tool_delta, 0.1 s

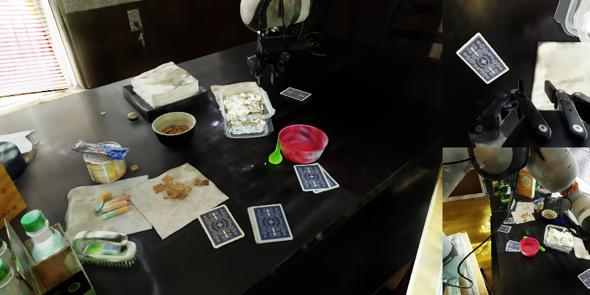R 134 428 948, -1 100 10, -98 1 -21, 42. Camera 479, -2 59 80, 100 4 0

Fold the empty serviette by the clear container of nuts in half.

R496500502499500502501
